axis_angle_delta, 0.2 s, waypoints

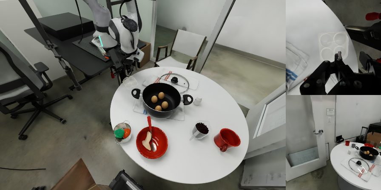R 294 -107 151, -31 12 -95, -85 40 33, 40. Camera 775 -556 631, -40 53 -75, 79 61 1

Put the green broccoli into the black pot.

position: 2.0 -3.3 1.5; rotation: 0.28 -0.87 -0.40 1.3; gripper: 5.6
